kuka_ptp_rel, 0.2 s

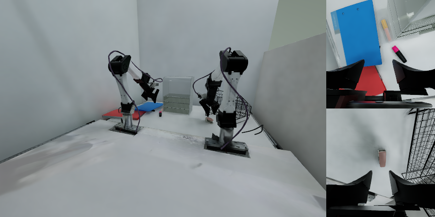R joints 15 89 54 -37 -2 -26, 283 -218 79, 28 12 -95, 70 -71 11, 53. L joints 5 75 44 -13 8 15, 342 293 126, 70 -13 -71, -27 -96 -8, 90. Camera -700 -224 399, 89 34 -29, 36 -93 0

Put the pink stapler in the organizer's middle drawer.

R: PTP_REL {A1 0.47, A2 2.80, A3 -0.18, A4 3.06, A5 -0.12, A6 -0.32}
R: GRIP(51.7)
